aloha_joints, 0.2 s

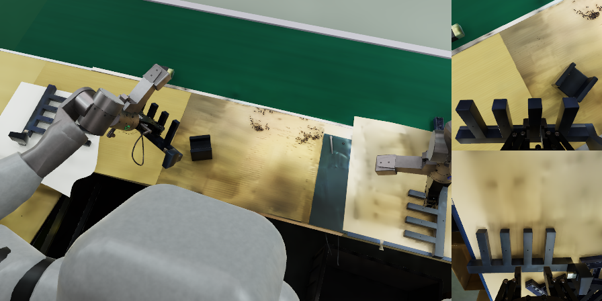R joints 90 51 -124 -64 8 17 62, 468 -470 81, -1 -25 -97, 100 -6 1, 31. L joints -23 55 32 -106 -65 66 8, 465 264 126, 43 -22 -88, -45 -89 0, 14. Camera -1 -49 1025, 44 12 -89, 25 -97 0
[-0.402, 0.959, 0.558, -1.845, -1.132, 1.156, 0.147, 0.20, 1.567, 0.885, -2.156, -1.125, 0.148, 0.290, 1.084, 0.45]

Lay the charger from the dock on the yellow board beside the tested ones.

[-0.653, 1.038, 0.808, -1.735, -0.929, 1.173, -0.203, 0.00, 1.579, 0.881, -2.186, -1.124, 0.175, 0.291, 1.070, 0.46]
